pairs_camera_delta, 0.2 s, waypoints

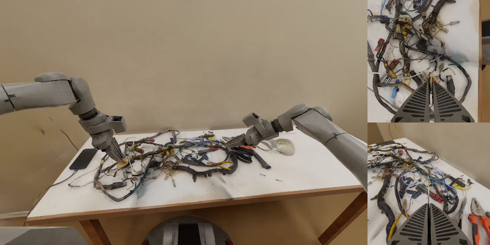R 229 117 773, -62 42 66, 51 -43 75, 3. L -281 161 658, 18 77 61, 19 58 -79, 7. Base. Camera 575, 0 -87 -50

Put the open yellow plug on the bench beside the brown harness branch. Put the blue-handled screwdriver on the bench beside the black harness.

R: position x=-11 y=+26 z=-39 rotation rx=+0.0 ry=-6.9 rz=-3.5 grip=-3 | L: position x=+46 y=+16 z=-19 rotation rx=-0.1 ry=+2.8 rz=+1.5 grip=-7 | base forward=+0 left=+0 turn_left=+0.0
